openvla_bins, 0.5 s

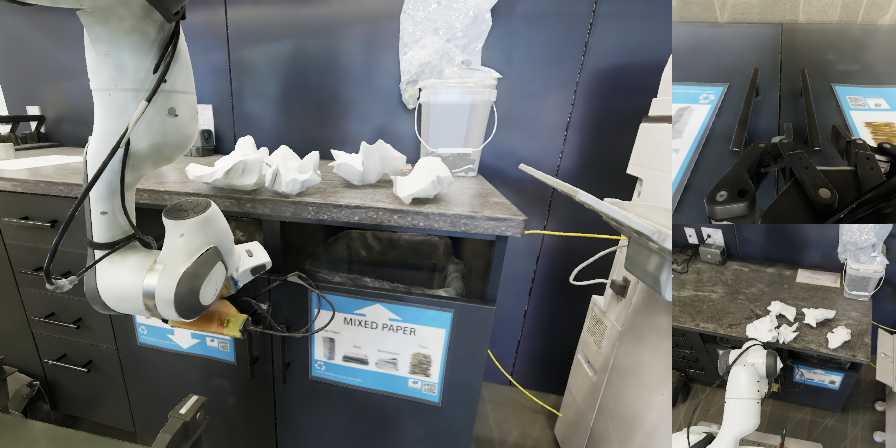R -191 225 726, 9 73 68, -97 -9 22, 48. Camera 151, 2 -95 -31

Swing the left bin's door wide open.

128 128 128 128 127 127 12
